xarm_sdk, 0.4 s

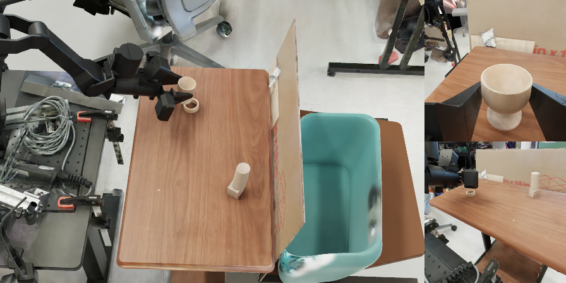R 466 169 79, 87 31 -38, 33 -94 -2, 45. Camera 610 -819 1195, -5 59 -80, 100 8 0
arm.set_servo_cartesian([466.1, 168.5, 79.0, -177.7, -67.5, 17.4])
arm.set_gripper_position(443)

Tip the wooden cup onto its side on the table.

arm.set_servo_cartesian([456.2, 147.3, 71.5, -177.7, -49.5, 15.9])
arm.set_gripper_position(386)
